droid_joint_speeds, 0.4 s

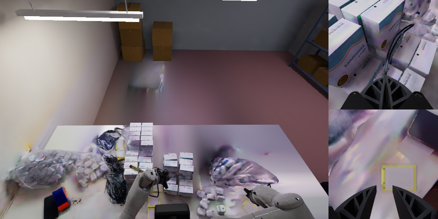R joints 68 -27 -135 -96 156 11 -11, 236 -593 121, 17 -20 -96, -76 -65 0, 25. L joints 85 -77 -66 -111 30 52 -64, 384 -33 153, 29 -61 -73, -90 -43 0, 2. Camera -68 49 1320, 70 -4 -71, -3 -100 3

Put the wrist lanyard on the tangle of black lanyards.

[0.00, 0.00, 0.00, 0.00, 0.00, 0.00, 0.00, 0.73, 0.09, 0.04, -0.07, -0.11, -0.02, 0.01, 0.00, 1.00]
